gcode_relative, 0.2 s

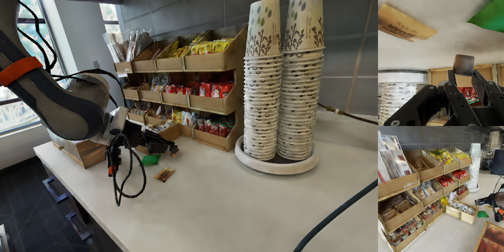R 545 -87 49, 74 -40 -54, 47 88 -1, 29. Camera 208 -504 329, 66 65 -38, 66 -75 -12

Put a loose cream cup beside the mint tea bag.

G91 G1 X-0.1 Y0.2 Z-5.1 A0.0 B0.0 C0.0 S29.2
